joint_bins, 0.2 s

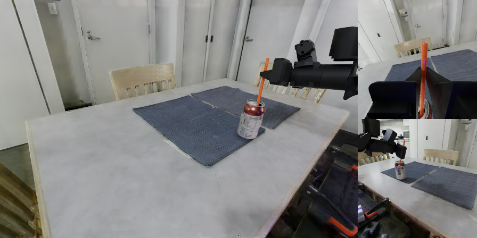R joints -6 84 30 45 -3 11, 420 -33 207, 98 -5 -17, -8 -98 -20, 5. Camera 198 512 317, 65 -60 -46, -66 -75 5

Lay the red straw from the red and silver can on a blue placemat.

124 110 154 83 128 127 0
